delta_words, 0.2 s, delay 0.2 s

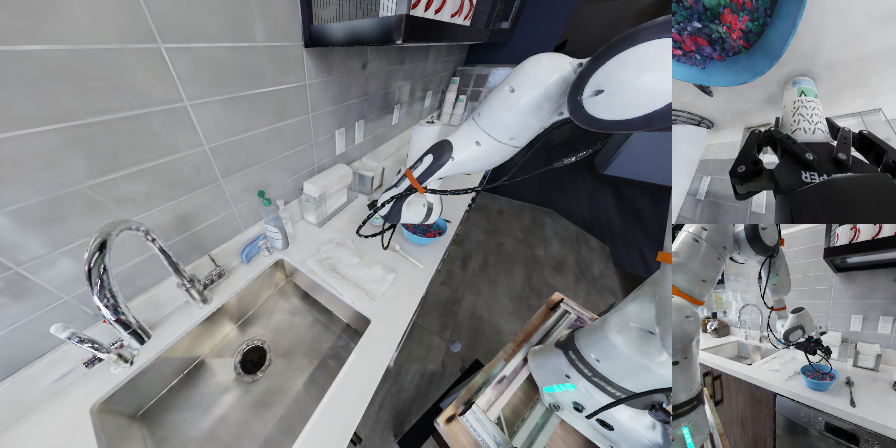R 165 516 707, -26 78 57, -91 0 -43, 80. Camera 596, -2 65 76, 100 3 0

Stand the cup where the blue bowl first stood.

R down 2 near 4 tipleft 1 close 1
